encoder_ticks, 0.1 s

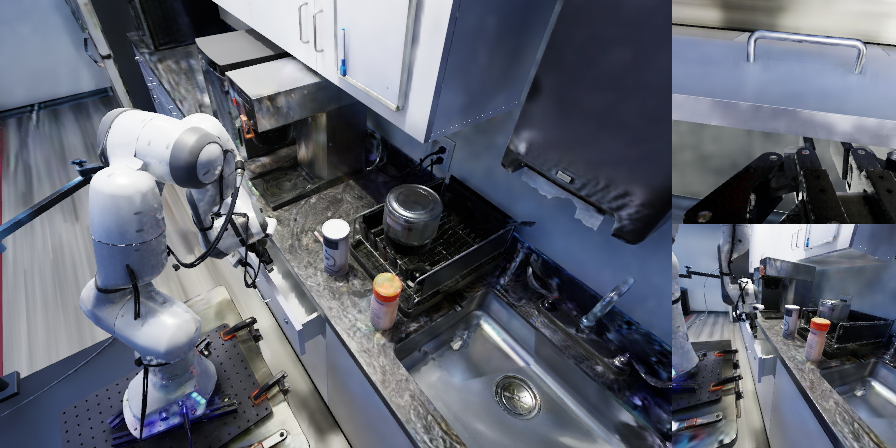R joints 28 19 4 -147 -53 163 80, 344 239 145, 15 -14 -98, -4 99 -14, 19. Camera 104 -521 1127, 40 58 -71, 83 -56 0
2372,2261,2097,370,1442,3905,2959,19

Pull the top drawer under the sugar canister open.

2414,2221,2088,293,1391,3946,3053,20
